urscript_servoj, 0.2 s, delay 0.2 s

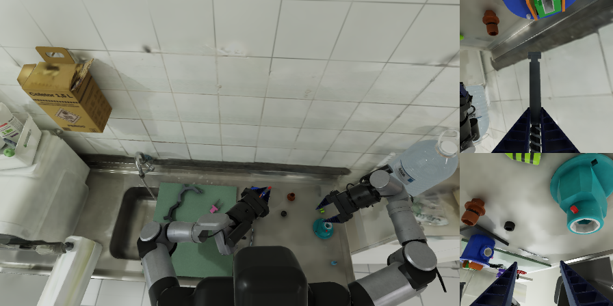R joints -55 -85 49 -69 -133 93 -31, 329 -328 120, -12 59 -80, -89 -41 -17, 54. L joints -60 37 -46 -134 23 74 -130, 407 -94 221, 66 -59 -46, 72 67 17, 14. Camera 58 50 1170, 48 0 -88, -2 -100 -1
servoj([-0.9544, -1.4806, 0.8573, -1.2125, -2.3159, 1.6174, -0.5439]) # right
rq_move(122) # right
servoj([-1.0408, 0.6481, -0.8017, -2.3455, 0.3999, 1.2900, -2.2610]) # left
rq_move(222) # left

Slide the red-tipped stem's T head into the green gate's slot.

servoj([-0.9626, -1.4921, 0.8787, -1.1716, -2.2722, 1.6537, -0.5481]) # right
rq_move(120) # right
servoj([-1.0516, 0.6198, -0.7505, -2.3497, 0.4371, 1.3918, -2.2915]) # left
rq_move(255) # left
